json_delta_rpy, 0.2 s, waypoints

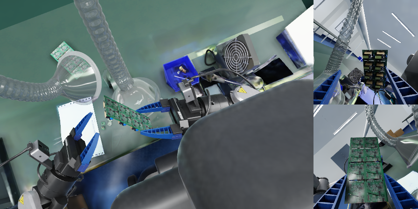R 200 68 302, 24 95 18, 76 -7 -65, 76. L 240 192 310, 47 -82 33, -70 -11 71, 94. Camera 135 55 950, 14 -6 -99, -39 -92 0

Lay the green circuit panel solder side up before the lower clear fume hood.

{"right": {"position": {"x": -19.0, "y": -31.0, "z": -24.7}, "rotation": {"roll": -9.3, "pitch": -4.6, "yaw": 8.4}, "grip": 0.60}, "left": {"position": {"x": -0.3, "y": 50.8, "z": -12.2}, "rotation": {"roll": 11.6, "pitch": 0.4, "yaw": 4.1}}}
